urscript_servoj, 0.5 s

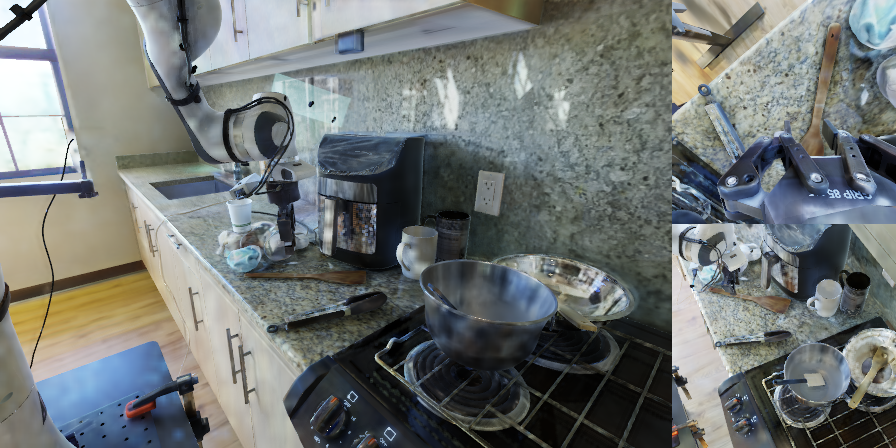R joints 20 16 6 -126 -10 143 68, 508 237 107, 4 -5 -100, 59 81 -1, 45. Camera 134 -414 420, 59 74 -33, 78 -62 -1
servoj([0.3475, 0.2766, 0.0971, -2.2002, -0.1832, 2.4919, 1.1901])
rq_move(124)

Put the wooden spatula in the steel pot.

servoj([0.4714, 0.4008, 0.0432, -2.1559, -0.3356, 2.5832, 1.4687])
rq_move(123)
